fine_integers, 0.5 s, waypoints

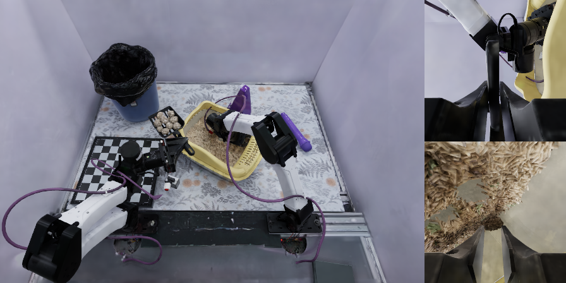R 366 -166 26, 35 -51 -79, 76 -33 56, 20. L 229 100 223, 31 -95 -3, 2 4 -100, 12. Camera -193 19 887, 54 -2 -84, -1 -100 2
36606,-16640,2601,21391,12472,641,2024,22871,9958,22310,-2955,20755,-20010,1201

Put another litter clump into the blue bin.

35862,-13786,5187,21444,12476,520,0,22852,9968,22335,-3088,20787,-19999,0
